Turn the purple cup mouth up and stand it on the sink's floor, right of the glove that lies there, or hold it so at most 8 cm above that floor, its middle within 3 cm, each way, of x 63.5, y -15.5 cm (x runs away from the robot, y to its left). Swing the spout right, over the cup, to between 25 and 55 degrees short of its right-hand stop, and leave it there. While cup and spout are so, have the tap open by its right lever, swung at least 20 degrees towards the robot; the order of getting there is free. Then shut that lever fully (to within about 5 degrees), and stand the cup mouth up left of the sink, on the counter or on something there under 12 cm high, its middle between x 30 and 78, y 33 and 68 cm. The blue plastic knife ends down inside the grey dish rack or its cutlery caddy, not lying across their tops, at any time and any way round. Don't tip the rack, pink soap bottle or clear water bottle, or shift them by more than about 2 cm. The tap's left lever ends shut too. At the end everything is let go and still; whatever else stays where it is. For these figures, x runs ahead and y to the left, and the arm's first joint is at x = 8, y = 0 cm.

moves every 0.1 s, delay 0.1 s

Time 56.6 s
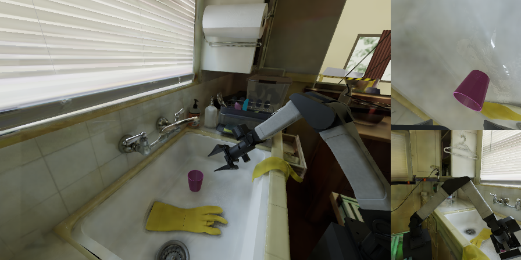C526 R523614401431569522534558426075

R487425519534493518500
R487424518534493518500
R485422518534494517500
R484421516534494517500
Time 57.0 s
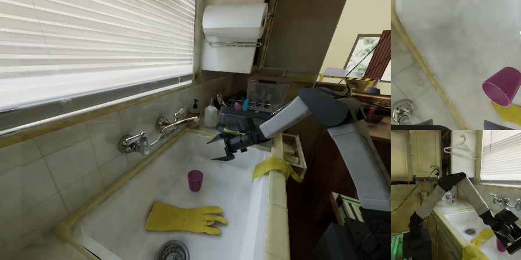C526 R519600406421551534527579446075

R481419516533494517500
R479417515533494516500
R484431512526495513500
R477427512527495513500
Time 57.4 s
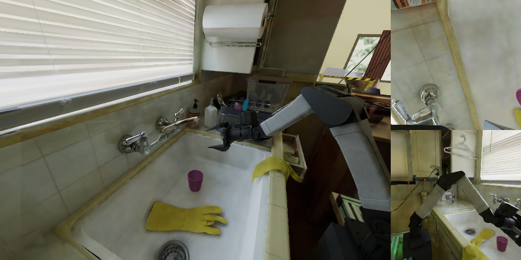C526 R515586411414531541518593467075

R471426512528494513500
R465433512525495512500
R465446511521496510500
R470470508513497506500
